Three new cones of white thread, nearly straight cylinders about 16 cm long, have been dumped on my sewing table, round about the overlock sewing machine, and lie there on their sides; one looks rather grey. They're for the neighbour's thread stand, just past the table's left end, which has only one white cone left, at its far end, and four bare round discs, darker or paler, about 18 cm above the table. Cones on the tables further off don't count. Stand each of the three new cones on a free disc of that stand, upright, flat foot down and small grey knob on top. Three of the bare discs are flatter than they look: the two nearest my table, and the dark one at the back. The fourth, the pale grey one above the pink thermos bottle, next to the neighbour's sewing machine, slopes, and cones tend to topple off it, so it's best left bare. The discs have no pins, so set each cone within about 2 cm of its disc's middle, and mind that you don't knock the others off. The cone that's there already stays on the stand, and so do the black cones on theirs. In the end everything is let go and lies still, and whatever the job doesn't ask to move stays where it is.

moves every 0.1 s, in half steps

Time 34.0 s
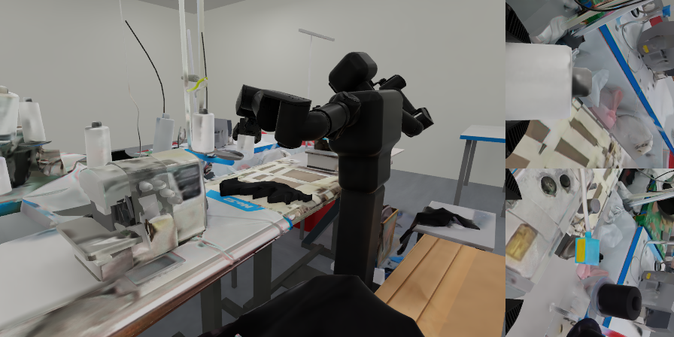C515 R645530682421560511513499599094e711543616 L493552561484554582598515510072e532525434

L474404413545476512490
L476406409544476514490
L477408405544474514490e642598476
L477412401544472514490e640596496
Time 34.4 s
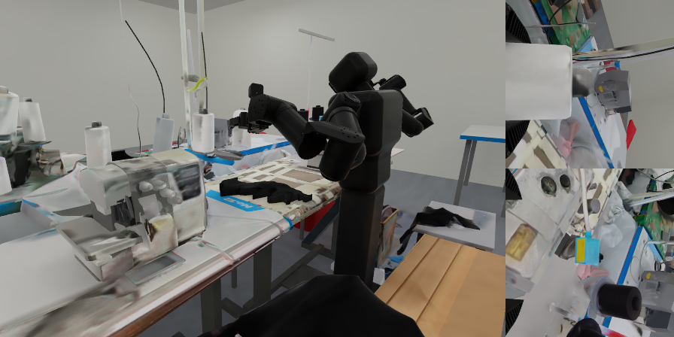C515 R645530682421560511513499599094e711543616 L489535542465525590593517532072e560543424

L476418395544470514490
L475430389541468515490
L468454386539464511490
L463474386537462509490
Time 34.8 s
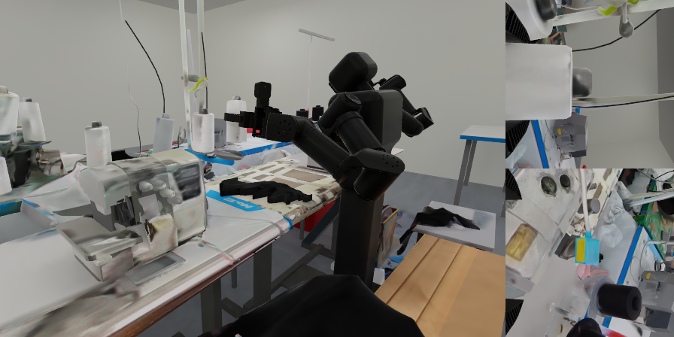C515 R645530682421560511513499599094e711543616 L483524519443497582581512557072e586558430

L466498400533464506490
L466510412528468502490
L476512437520476502490e544516528
L480508452516482502490e531502515
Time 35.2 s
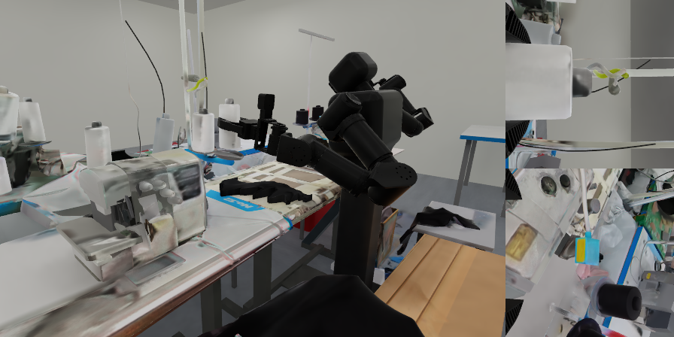C515 R645530682421560511513499599094e711543616 L477526503428482567567502574072e599566438

L492508477507492500490
L497502490
hold
L500496497
L500496497
L498496499
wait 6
L501510498
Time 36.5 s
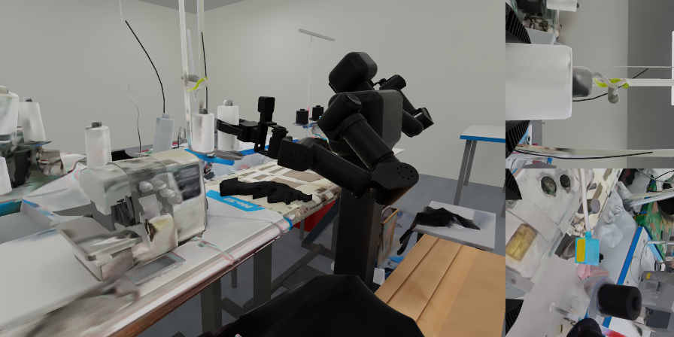C515 R645530682421560511513499599094e711543616 L476526501426481565566501575072e600566439

L501518498
L500522500
L500518500e509478487
L500514500e508470479
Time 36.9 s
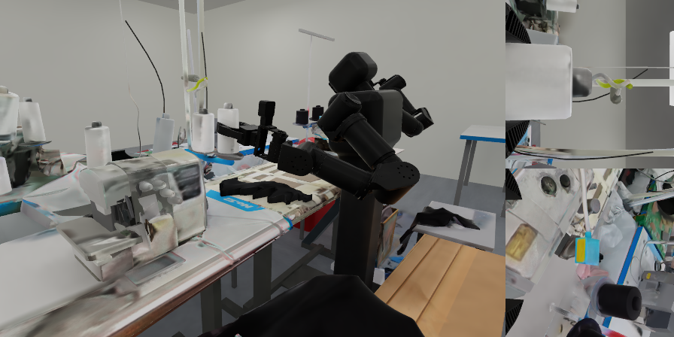C515 R645530682421560511513499599094e711543616 L476529501426480564565501576072e602565439

L502516501
L502510501500500497523
L500504500501500498523
L502504501501500498521
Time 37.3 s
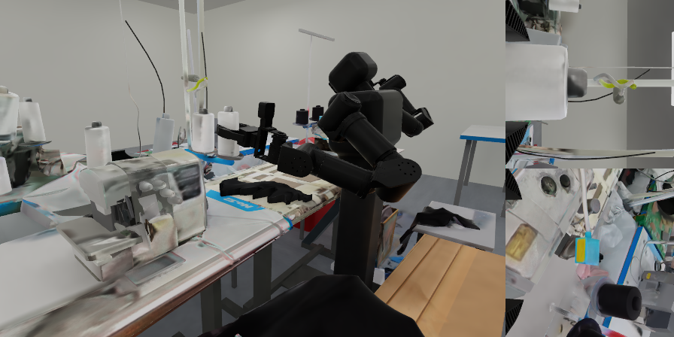C515 R645530682421560511513499599094e711543616 L476530501426480564565501576087e602563437

L502504501500500497512
L500504500
L500504500
hold
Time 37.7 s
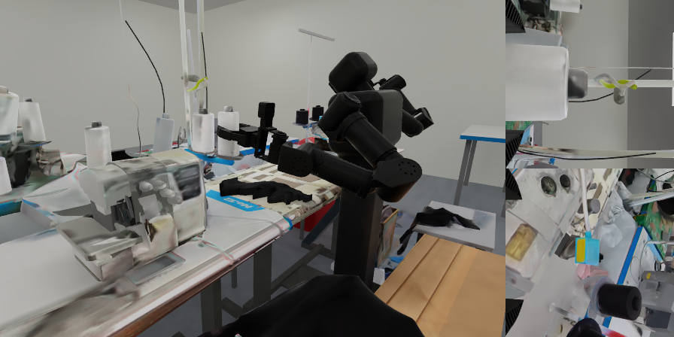C515 R645530682421560511513499599094e711543616 L476530501426481564565500576095e602563437

hold
hold
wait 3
L509502494
L518502486
